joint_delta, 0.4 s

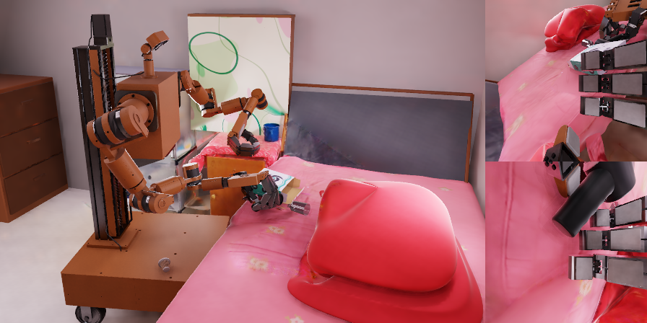R joints 112 -109 -147 -61 -95 62 83, 461 -18 18, 11 -7 -99, -57 81 -12, 16, tips -137 -53 130, -146 -102 120, -102 -111 110, -64 -122 100. L joints -105 -35 -92 93 -110 -121 -24, 403 441 124, 93 1 -36, 1 -100 -1, 35, tips -134 63 126, -131 103 125, -107 130 125, -82 153 114. Camera 570 -1773 860, -10 93 -34, 99 11 0

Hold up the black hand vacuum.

R484508518443503482457498t500500500i500500500m500500499 L500500500500500500500499t500500500i500500500m500500500r501499500
